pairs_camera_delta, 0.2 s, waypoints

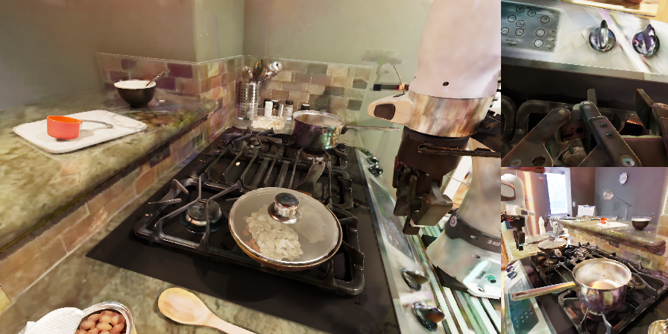R 267 90 416, 7 86 50, -18 50 -85, 43. Camera 387, 6 -88 -48

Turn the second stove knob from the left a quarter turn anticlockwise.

position x=+31 y=+22 z=+10 rotation rx=-0.6 ry=+2.7 rz=-2.9 grip=+1
